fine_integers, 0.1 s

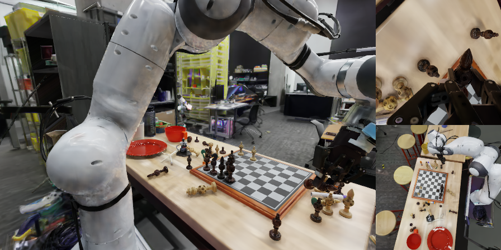R 454 -300 120, -39 26 -88, -64 61 46, 25. Camera -97 -389 391, 64 73 -24, 75 -66 0
45418,-30007,11985,11297,-25800,-5896,2500

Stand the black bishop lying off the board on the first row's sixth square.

44267,-25483,11995,8704,-24993,-5212,0
